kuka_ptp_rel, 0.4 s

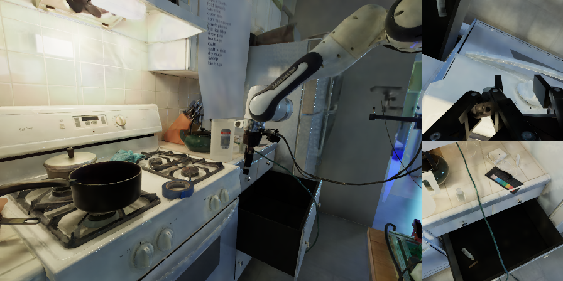R joints -14 16 3 -120 4 139 -39, 585 -106 32, 6 5 -100, -43 90 2, 42. Camera 262 658 328, 54 -81 -21, -83 -56 5

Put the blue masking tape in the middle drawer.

PTP_REL {A1 7.84, A2 2.00, A3 2.67, A4 9.96, A5 -4.08, A6 -10.48, A7 12.69}
GRIP(42.1)
